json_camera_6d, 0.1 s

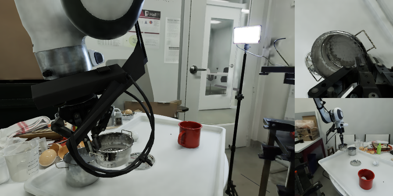R -120 109 394, 17 93 34, -87 30 -39, 8. Camera 323, 1 -98 -20
{"arm": {"position": [-0.120, 0.109, 0.394], "rotation": [0.465, 0.228, -0.855, -0.869, 0.301, -0.392], "gripper": 0.008}}

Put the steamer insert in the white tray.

{"arm": {"position": [-0.081, 0.132, 0.383], "rotation": [0.429, 0.196, -0.882, -0.885, 0.287, -0.366], "gripper": 0.000}}
